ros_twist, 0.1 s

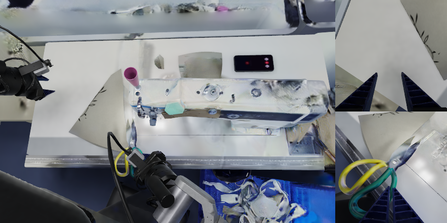R 201 17 52, 25 65 -72, 93 -36 1, 8. L 322 432 120, 37 -10 -92, -63 -75 -17, 50. Camera 207 -139 861, 22 15 -96, 35 -93 -7

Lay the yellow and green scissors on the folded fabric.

right_twist: {linear: {x: 0.055, y: 0.127, z: -0.004}, angular: {x: -0.02, y: 0.01, z: 0.02}}
right_gripper: {position: 0.000}
left_twist: {linear: {x: 0.000, y: 0.000, z: 0.000}, angular: {x: 0.00, y: 0.00, z: 0.00}}
left_gripper: {position: 0.050}
